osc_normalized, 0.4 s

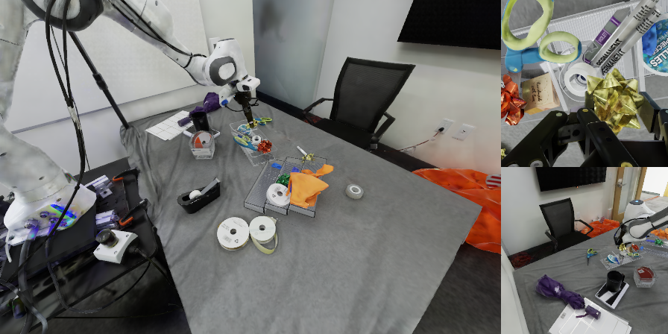R 745 -3 115, 17 -10 -98, 46 89 -1, 47. Camera 309 -654 537, 40 62 -67, 81 -58 -6

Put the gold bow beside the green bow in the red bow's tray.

[-0.001, -0.002, 0.001, 0.000, 0.000, 0.000, 0.80]
